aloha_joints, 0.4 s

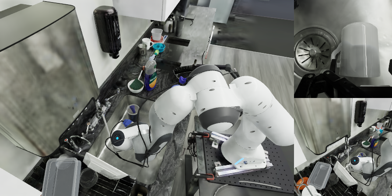R joints 22 48 -17 -111 -16 142 -42, 547 -15 -92, -15 -40 -90, -90 43 -4, 86. Camera 422 471 867, 9 -68 -73, -99 -14 0
[0.391, 0.829, -0.289, -1.936, -0.273, 2.484, -0.726, 0.97]

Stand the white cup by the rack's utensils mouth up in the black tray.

[0.367, 0.890, -0.274, -1.892, -0.259, 2.500, -0.732, 0.97]
